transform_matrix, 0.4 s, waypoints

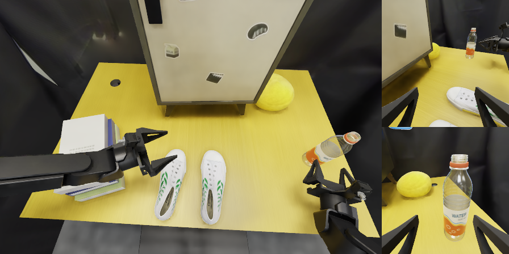R 365 -400 145, 94 -34 -7, -34 -94 -1, 76. L 413 85 206, 39 -91 -11, -92 -39 -2, 77. Base. Camera 217 25 651, 50 -1 -87, 0 -100 1
right matrix: 0.061 -0.341 0.938 0.365 -0.030 -0.940 -0.339 -0.400 0.998 -0.008 -0.068 0.145; gripper: 0.076
left matrix: 0.030 -0.921 0.388 0.413 -0.110 -0.388 -0.915 0.085 0.993 -0.016 -0.113 0.206; gripper: 0.077
base: 0.000 0.000 0.000

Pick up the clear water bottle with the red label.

right matrix: 0.069 -0.358 0.931 0.358 -0.021 -0.934 -0.357 -0.415 0.997 0.005 -0.072 0.133
left matrix: 0.046 -0.925 0.377 0.422 -0.064 -0.380 -0.923 0.079 0.997 0.018 -0.077 0.203
